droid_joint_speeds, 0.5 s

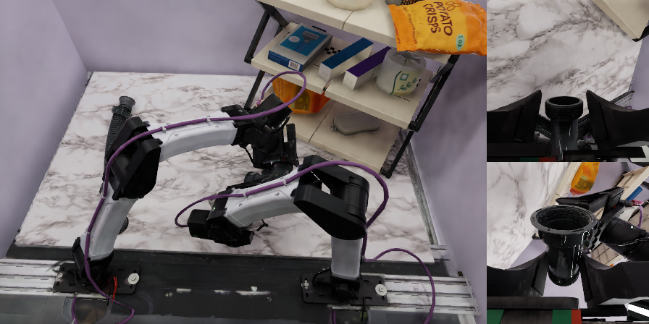R joints 76 103 58 -60 71 -15, 213 -120 131, 89 -31 -34, 44 40 80, 49. L joints -54 126 108 -36 0 -53, 307 -155 98, 34 -47 -81, -11 -88 46, 72. Camera -261 -67 871, 59 2 -81, 4 -100 0

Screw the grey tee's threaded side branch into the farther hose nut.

[0.00, -0.01, 0.00, 0.00, 0.00, -0.01, 0.91, 0.04, 0.03, 0.10, -0.07, 0.02, 0.04, 0.00]
